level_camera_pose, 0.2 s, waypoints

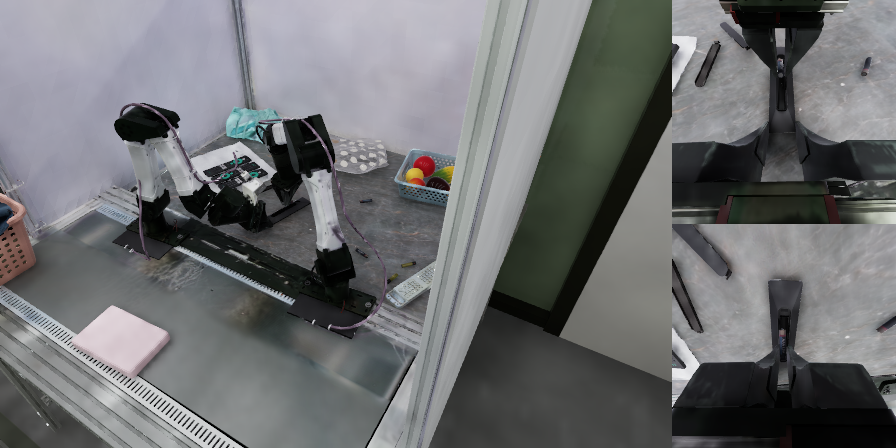R -161 854 1159, 15 97 18, 72 2 -70, 9. L -225 883 1095, 67 37 64, 69 0 -72, 44. Camera 902, 0 64 77, 100 0 0
R460714540515597518572502430009 L444721524567537564569500428044

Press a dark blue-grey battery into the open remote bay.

R460718539517598515572498430000 L444721523567539564569500428000
